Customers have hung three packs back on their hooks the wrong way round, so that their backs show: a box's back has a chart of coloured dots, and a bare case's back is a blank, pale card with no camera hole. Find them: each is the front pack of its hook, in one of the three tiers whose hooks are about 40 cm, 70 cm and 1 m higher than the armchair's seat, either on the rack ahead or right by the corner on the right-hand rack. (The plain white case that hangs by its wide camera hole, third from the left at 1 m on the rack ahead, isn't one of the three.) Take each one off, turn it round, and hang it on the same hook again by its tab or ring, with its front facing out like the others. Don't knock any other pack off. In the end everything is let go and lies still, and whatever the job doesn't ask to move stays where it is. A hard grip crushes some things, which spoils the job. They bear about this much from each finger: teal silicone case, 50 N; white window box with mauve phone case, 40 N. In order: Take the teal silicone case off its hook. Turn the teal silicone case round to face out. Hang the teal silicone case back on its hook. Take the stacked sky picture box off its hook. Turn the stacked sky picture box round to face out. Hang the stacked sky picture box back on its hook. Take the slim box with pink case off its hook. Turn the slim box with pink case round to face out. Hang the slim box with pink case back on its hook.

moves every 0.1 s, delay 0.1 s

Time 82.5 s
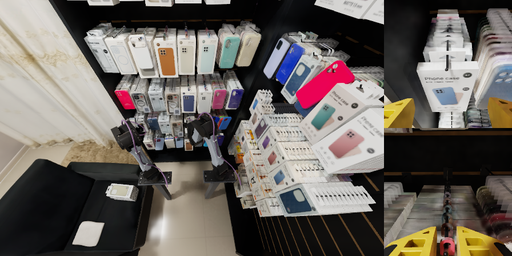C554 R500702428496503600600498504013 L394703408491532594600500509061

hold
hold
hold
hold
hold
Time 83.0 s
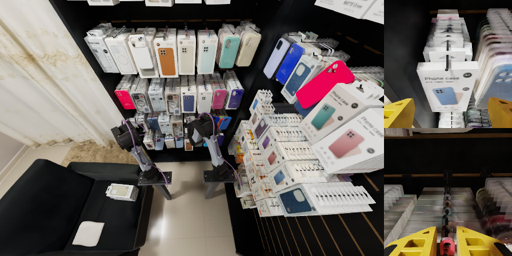C554 R500701428496502600600499504013 L394703408491532594600500509061

hold
R500505500494500499490
R500508499488500498490
R500506499489500498490
R500505499491500498490
R500508498493500498490
R500508497493500498490
R500508496492500498490
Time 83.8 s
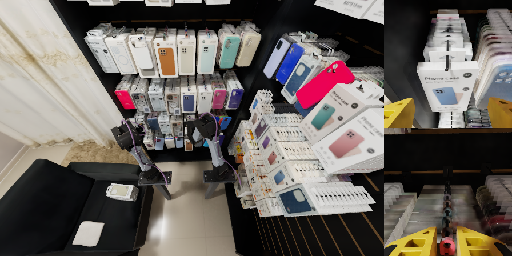C554 R500700428496509600600499504013 L394703408491532594600500509061

R500507494491500498490
R500504492491500498490
R499500491492500498490
R499498489495501499490
R500496488
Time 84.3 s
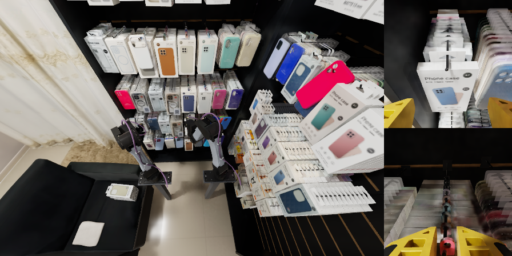C554 R500700427496516599600499504013 L394703408491532594600500509061

R501497485
R501498483
R501500486
R500503491
R500502495
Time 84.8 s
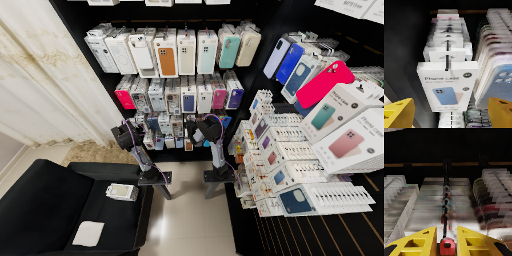C554 R500699422496517599600499504013 L394703408491532594600500509061

R499502496
R499501496
R499502496
R499502496
R500501497
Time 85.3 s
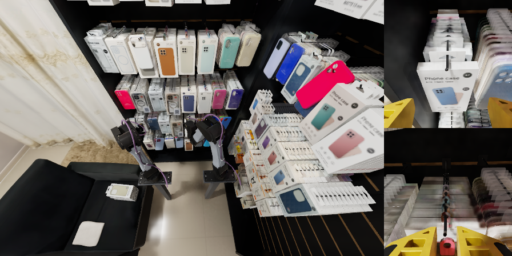C554 R500699422497517599600499503013 L394703408491532594600500509061

R501501499
hold
R500502500
R500503500
R500502500
R500502500
R500502500
R500502500
R500502500
hold
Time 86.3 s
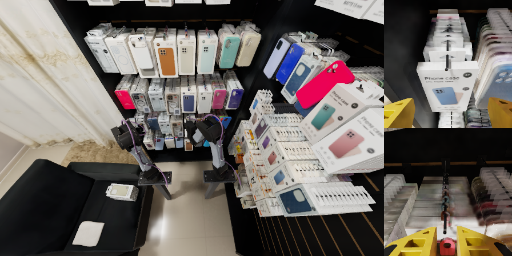C554 R500699421498517599600499502013 L394703408491532594600500509061

hold
hold
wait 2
R502503490498501500490 L511500493497503494500
R505505480495502501490 L522500486495507487500
R511505465489505504490 L537493476494512480500
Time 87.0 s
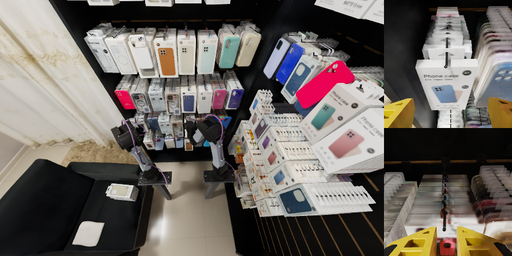C554 R501700420498518598600499502013 L395704407492535593600498509061

R515503456484508507490 L548483470496516475500
R520496454479512512490 L557475462496519471500
R524494454474514515490 L565474457495521467500
R527495458471515516490 L570472453494522464506
R526496462470516516490 L572473451494522463506
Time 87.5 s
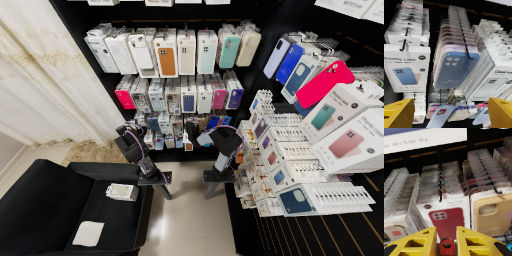C554 R504691404500534594599516494013 L410695395516538591596474494062

R521493469470515517490 L573473450493522462505
R517491471469513518490 L574472450493522461500
R517490472469512519490 L573469450493522461500
R518489473469512519490 L571464451495522462500
R519488474469513520490 L567458455496521463500
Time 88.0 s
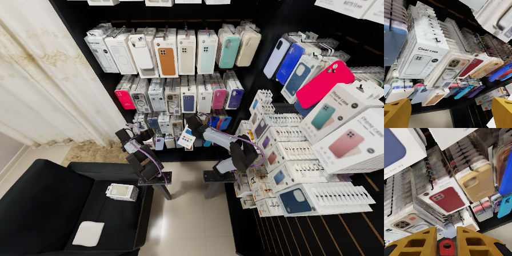C554 R510680395501559581588537472013 L433684378548532581577440478067

R517486475469512520490 L563451460498519464500
R515483475469512521490 L560445466498518465506
R513482475470511522490 L558442471498518467506
R512482477471510521490 L556442468498518471505
R506494481477506514490 L540457478500511475500
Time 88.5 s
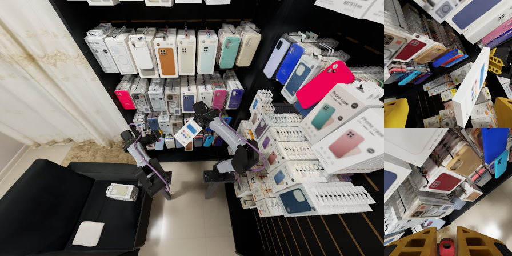C554 R517667389492579561566550444013 L456669364574514566544416469073

R505496484477506514490 L541462477501510477500
R503499488478505512490 L537478485500508480500
R506494494480506512490 L540481489501509483500
R505493498486505510490 L540479489504509488500
R503495499488503508490 L534478492505507491500
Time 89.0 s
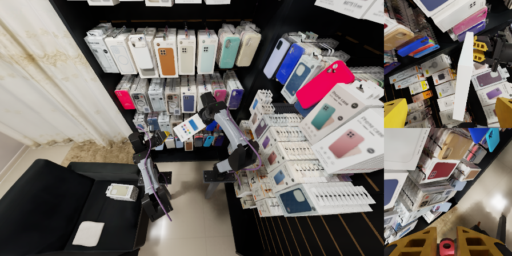C554 R520661387485586550554549432013 L468667358582504557526409468074

R500501499490502505490 L516476500505501494500
R498504500492500503490 L502482506504496496500
R497507499493500502490 L496488506504495498500
R497506500493500501490 L497491504504496499500
R498506501494500501490 L498494503503497500500
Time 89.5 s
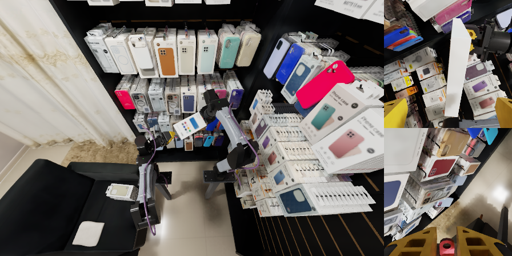C554 R521659386482587546550549428013 L475662356586497552518408465074

R498506501494500501490 L498495502503498500500
R498505501495500501490 L498496502503498500500
R499502500497500501490 L499497501
hold
hold
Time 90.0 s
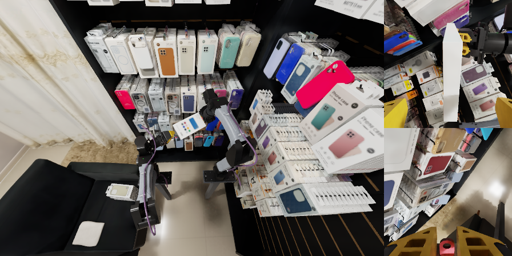C554 R521661387481589542549545426013 L475661357584496554519409463074

hold
hold
hold
L504499507501497500500
L508497515502494500500
L517496518502495500500
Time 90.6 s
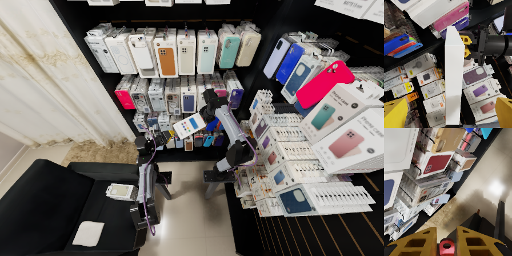C554 R521661386481589541549545426013 L476661358584495554519409463074

L521495522502495501500
L519494520503496501500
L516489517505496502500
L511484513507497501479
L511482508507499501479
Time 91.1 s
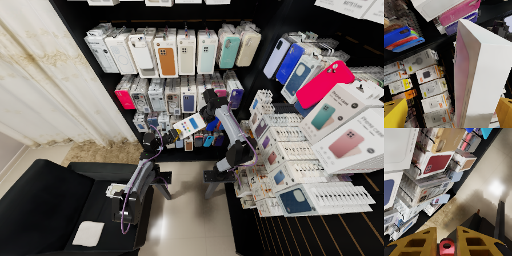C554 R521661386481589541549545426013 L485665362584499554519407469065

L507481506508499501460
L503481504508500501460
L501485504506499501469
L500493505503499502489
L500494504502499501493
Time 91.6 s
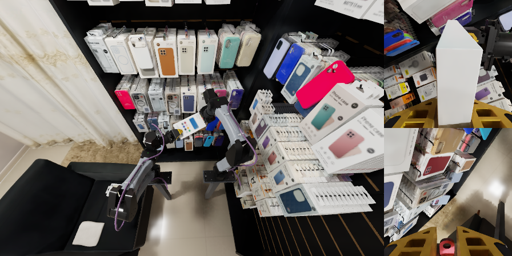C554 R521661387482589541549545425013 L487662362585496553518408464018

L499494505502498501493
L500494504501499501493
R498500499 L500495503
L499496503
R499501499 L499497501
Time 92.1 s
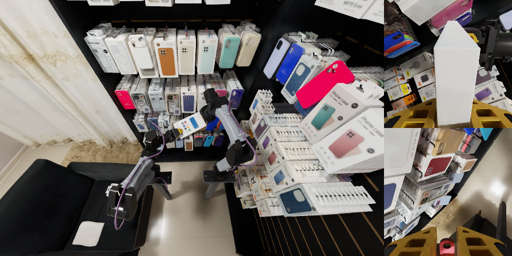C554 R522661387482589542548546425013 L487661363585496553519409463017

R499501498 L499497501
R499502498 L499497501
R499502498 L499498501
R500502498
R500502498
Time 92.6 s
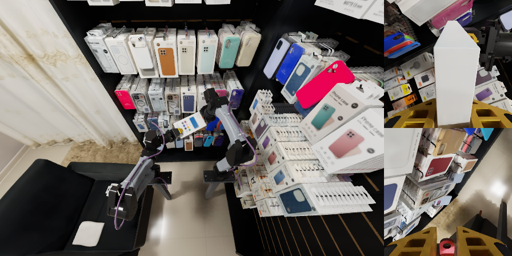C554 R522660387482589543548546425013 L487661363585497553520409463017

R500502498
R500502498
R500502498
R500502498
R500502498
R500502498499499499526
R500502498499499499526
R500502498500500500520
R503502499 L502501496501502500504
R503501500 L502500496501503500500
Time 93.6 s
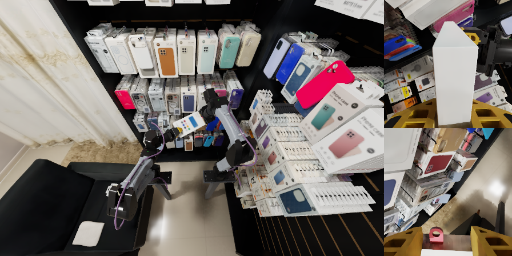C554 R521661387481589542550545426038 L487661365583497555520409465017

R502498501 L502499496502503500500
R507493496497501500500 L502499496502503500500
R513487490495500499500 L503499495502503500500
R517475486493500499500 L502499496502502500500
R519465485493500499500 L502499497
R516466493495500499500 L501501498517500511500
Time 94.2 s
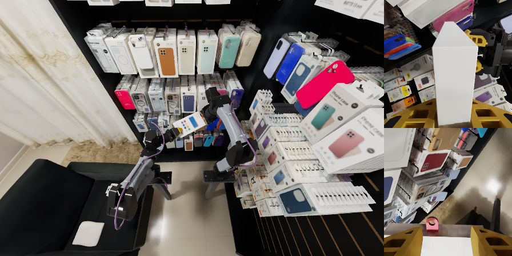C554 R523656384480590539550544425038 L487661364584497555520409464017

R512473498496500499500 L500502499532499521500
R508489500496500499500 L500502500551497534500
R506497501496500499500 L501503499563497542500
R504502502497500499500 L501503498571497548500
R503501504 L500503499575496550500
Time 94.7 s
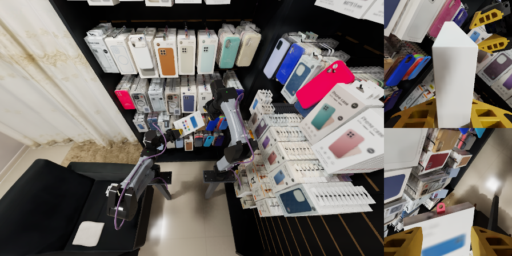C554 R526647381480590538549543424038 L487660364584496555543443430017

R503500506 L500503499576496552500
R503500507 L501504499577496552500
R503499506 L501504499577496552500
R502499504 L501504499577496552500
R501499502 L501504499577496552500
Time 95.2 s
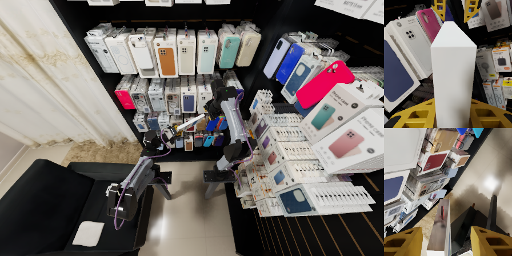C554 R527647383480591536550541424038 L487660364584495554550545427017

L501504498576496552500
R499501502 L501505498573496550500
R497503503 L501505498570496548500
R495506503 L501507499558496541500
R492509503 L501507499548497534500
